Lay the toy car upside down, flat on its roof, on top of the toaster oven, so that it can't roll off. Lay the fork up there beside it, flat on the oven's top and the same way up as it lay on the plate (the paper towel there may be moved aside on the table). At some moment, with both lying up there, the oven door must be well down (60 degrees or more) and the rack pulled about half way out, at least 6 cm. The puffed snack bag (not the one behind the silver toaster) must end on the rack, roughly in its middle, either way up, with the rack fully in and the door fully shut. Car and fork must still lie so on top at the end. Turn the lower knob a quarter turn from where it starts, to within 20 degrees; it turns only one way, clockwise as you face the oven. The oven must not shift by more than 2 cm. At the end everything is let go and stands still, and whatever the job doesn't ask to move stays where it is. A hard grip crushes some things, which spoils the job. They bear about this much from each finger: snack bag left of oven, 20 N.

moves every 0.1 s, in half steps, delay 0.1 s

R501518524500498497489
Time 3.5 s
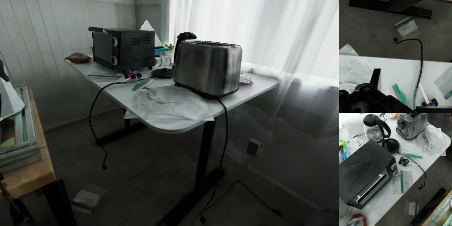C529 R452486382470596498429479568089e361401345

R501536549502494493489
R503550568503492490491
R501560582502492489500
R500564587503494488500
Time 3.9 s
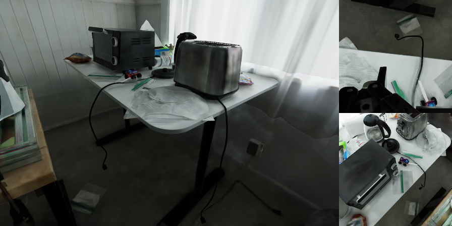C529 R453490387473596497426482565077e362401345

R499562586504496489500
R499562586504496489500
R499560586504496489500
R499558583504496489500
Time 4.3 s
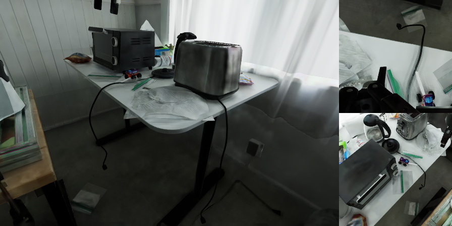C529 R454499398479598496422486561077e365400348

R499558586504496489500
R499560586506496488500
R499560586504496489500
R499560586504496489500
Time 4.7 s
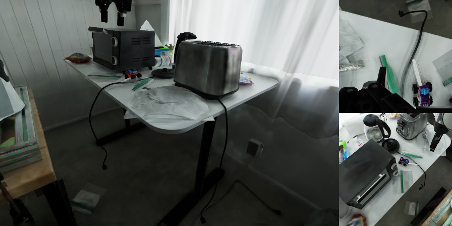C529 R454507410485599497419490557077e369399351

R499562586504494489500
R499560583506496491500
R498560584506496491500
R499562586506496491500
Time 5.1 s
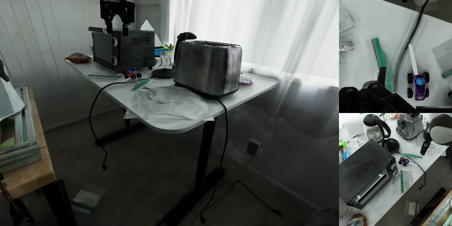C529 R454516421491600497415494553077e374398357

R501560584506496491500
R501566582506496491500
R502568576504498492500
R504566569502498493500
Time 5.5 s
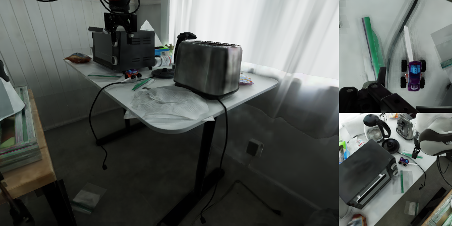C529 R455525432497600499413498549077e380398364

R505548551
R510542540
R514536532
R516534528
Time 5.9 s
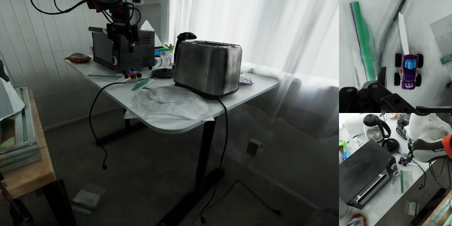C529 R454533438498600499412499548077e386399371

R513532528
R512528526
R511524524
R510520523
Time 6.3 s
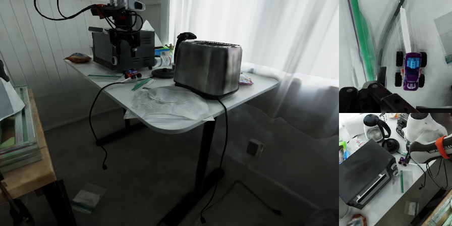C529 R456538440498600499412499548077e390400375

R508518521
R508518521
R506516521
R506510518
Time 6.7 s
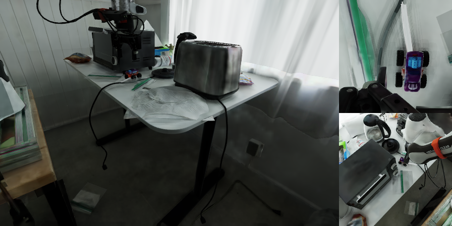C529 R456540441498600499412499548077e392401377

R505506516
R504500515
R504498515
R502498513
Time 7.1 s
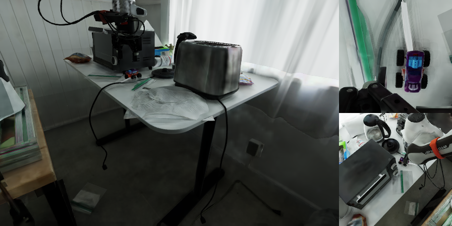C529 R457542442498600499412499548077e393401378

R502498513
R501500512
R500500507
hold
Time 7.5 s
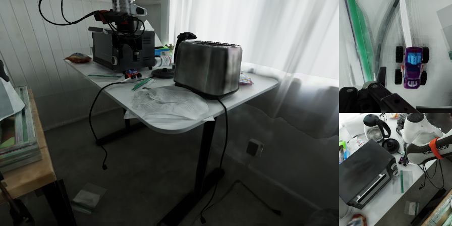C529 R457541443499600499413500548077e393401379

hold
hold
hold
R502528499
R503558500502502499500
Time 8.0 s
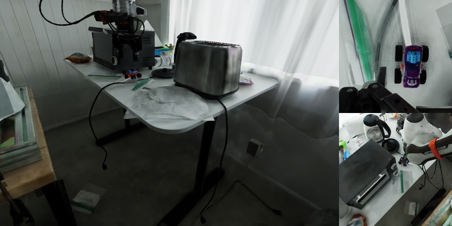C529 R457542444499600499413500549077e394402379

R502556499
R499566496
R498562494
R499558496
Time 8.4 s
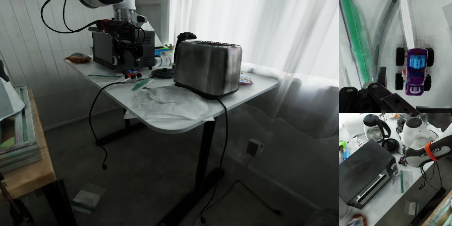C529 R458549444500600500413500549077e398404384

R499542496
R499536496500502500500
R500530497
R500526497
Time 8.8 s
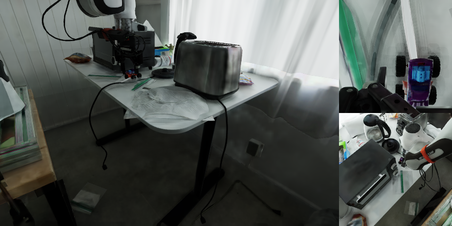C529 R457556444500600500413500549077e402406388

R500524497
R502522499500502500500
R502520499
R503520500
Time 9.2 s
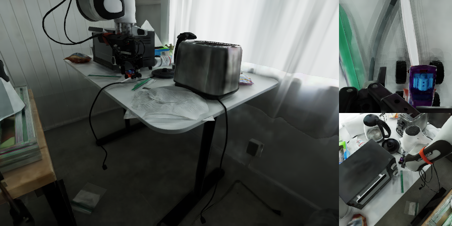C529 R457560444500600500413500550077e404408390

R504520499
R502514499
R502508499
hold
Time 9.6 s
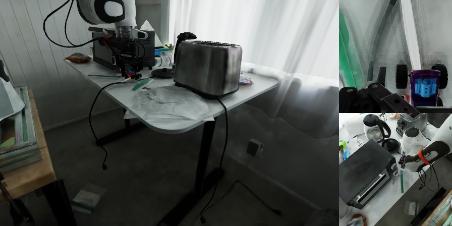C529 R457563444500600500414500550077e405409391

hold
hold
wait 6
R500500497500502500460
R500500497500502500460
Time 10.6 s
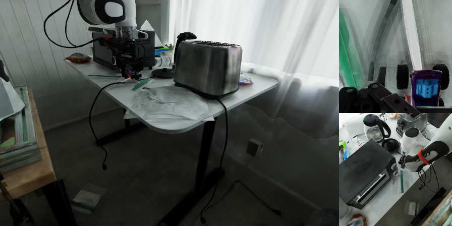C529 R458563444500600500414500550076e405409392

R499500498500502500460
R498500501501500502460
R498500501501500502460
R497500500500500500460
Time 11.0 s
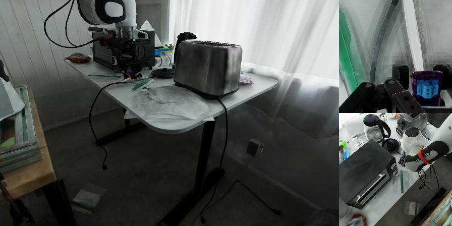C529 R458563444500600500414500551052e405409392

R497500500500498500460
R497500500500498500460
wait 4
R497476500
R497454500
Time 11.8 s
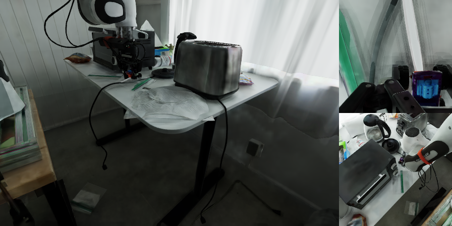C529 R458563444500600500414500552052e405409391

R499432498
R496416495
R498396497498496501490
R500384500497494502490
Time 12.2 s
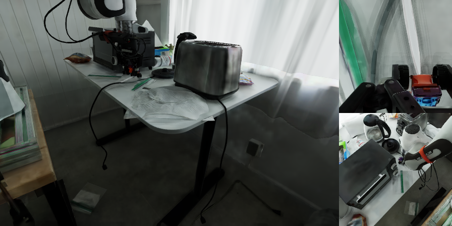C529 R459556446501600501414500551052e402407388

R505366506497490502490
R511352514497486502490
R518344521498484501490
R521342524498482501490
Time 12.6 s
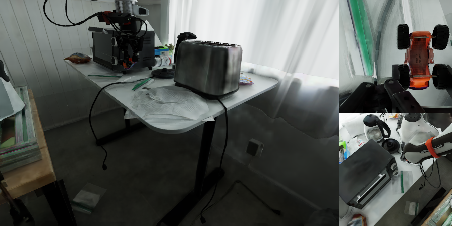C529 R460539448500600501412500547052e394402380

R521348532497482502490
R522354536497480502490
R525366551497480502490
R531378564497480502490
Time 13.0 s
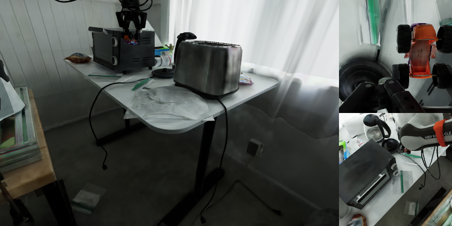C529 R463517453501600501408500539052e388400374

R537392582497478502490
R540404597495476504490
R540426600495478504490
R537444600494480505490
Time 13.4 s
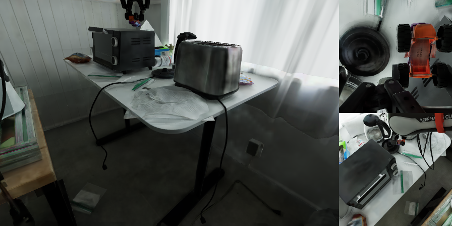C529 R466499465502600502404501528052e389400376

R533460588494482505490
R519472586494482505490
R505478586495480504490
R500486567495484504490
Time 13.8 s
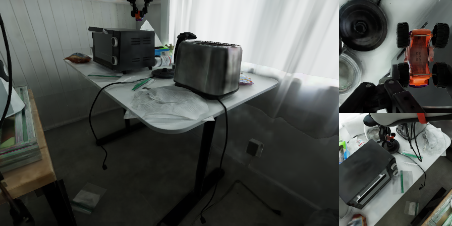C529 R468493478501600502402501518052e394403384

R482496563495484504490
R475502556495484504490
R471506552494484502490
R482504533494488502490
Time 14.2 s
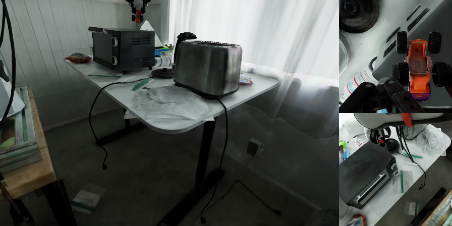C529 R464493489500600502400500509052e396405389

R488502527496490501490
R494502519496492501490
R496500518494492499490
R495502516494494499490
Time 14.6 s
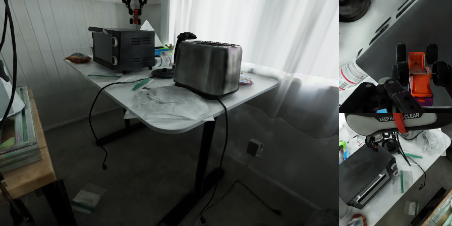C529 R459494494499600502400499503052e397406392

R496502515494494499490
R501500512494496499490
R504500509494496499490
R506500508494496499490
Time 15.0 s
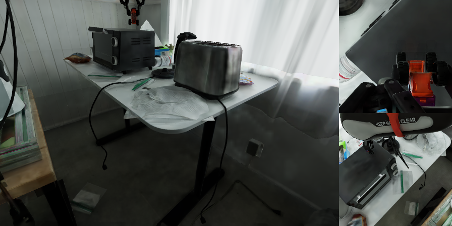C529 R456495497499600502400499500052e397407393

R503500508494496499490
R506498505496496498490
R510498500496498498490
R515496496
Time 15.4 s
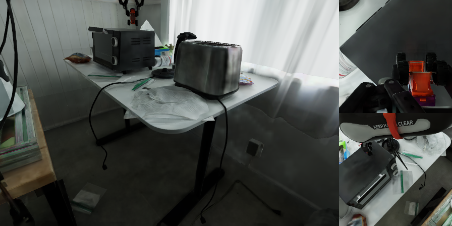C529 R454495499498600502400498498052e397407394

R516496495
R516496495
R516496495
R516496495
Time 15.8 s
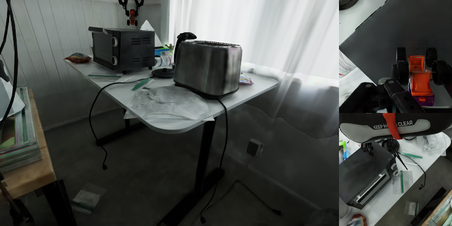C529 R454495499498600502400498498052e397407394

R515498494
R512500493
R508500497
hold
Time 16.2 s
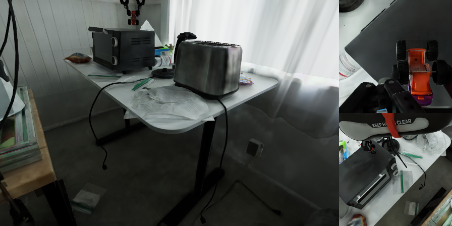C529 R456495499499600501400499498052e398408395

hold
hold
hold
hold
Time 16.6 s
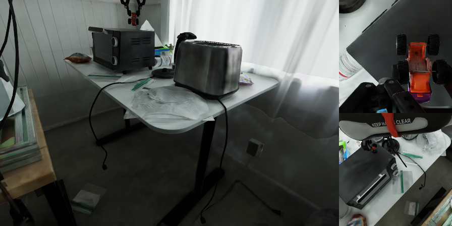C529 R457495499499600500400499498052e398408395

hold
hold
hold
hold
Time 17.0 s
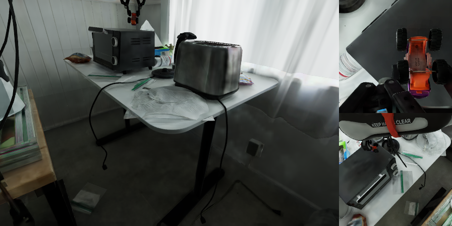C529 R456495499499600500400499498052e398408395

hold
hold
hold
hold
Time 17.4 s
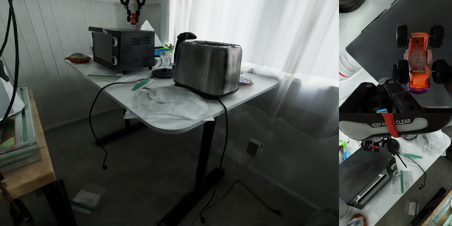C529 R456495499499600500400499498052e398408395

hold
hold
hold
hold
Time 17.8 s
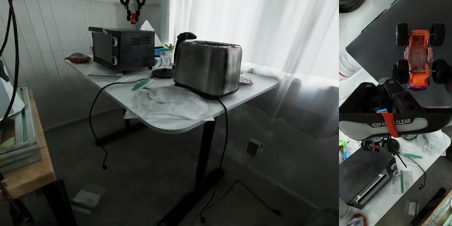C529 R456495499499600500400499498052e398408395

hold
hold
hold
hold
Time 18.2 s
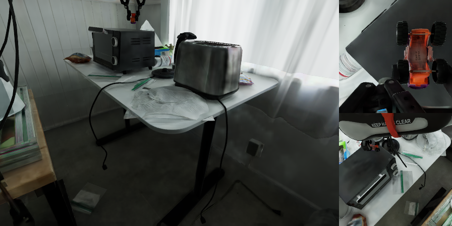C529 R456495499499600500400499498052e398408395

hold
hold
hold
hold
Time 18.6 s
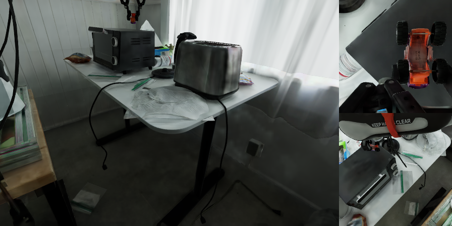C529 R456495499499600500400499498052e398408395

hold
hold
hold
hold
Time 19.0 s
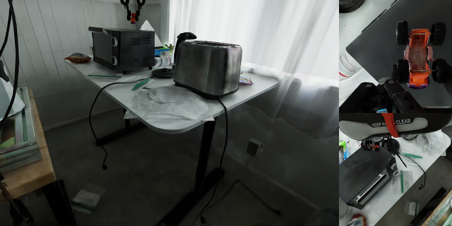C529 R456495499499600500400499498052e398408395

hold
hold
hold
hold
